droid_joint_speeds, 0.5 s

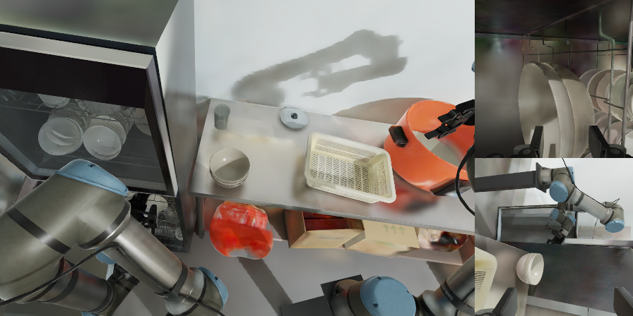R joints -129 -122 -48 -163 133 109, 401 -567 425, -9 94 -33, -3 33 94, 88. L joints -44 -130 -146 48 39 -228, 533 363 42, 83 -26 -49, -46 15 -87, 45. Camera 46 195 939, 53 -20 -82, -21 -97 10

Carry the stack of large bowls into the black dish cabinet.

[0.00, 0.00, 0.00, 0.00, 0.00, 0.00, 0.00, 0.33, 0.16, -0.28, -0.24, -0.19, 0.45, 0.49]
